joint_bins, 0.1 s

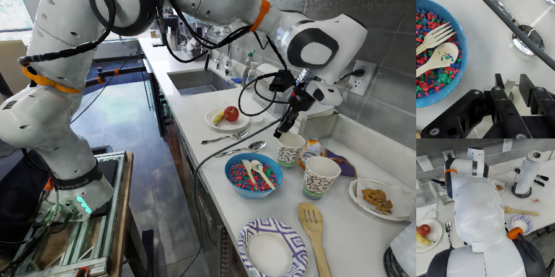R joints -5 35 -2 -80 11 98 27, 642 -27 133, -27 21 -94, 62 79 0, 26. Camera 292 -538 506, 17 81 -56, 97 -22 -3

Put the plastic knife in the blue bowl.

128 128 128 128 128 128 128 75
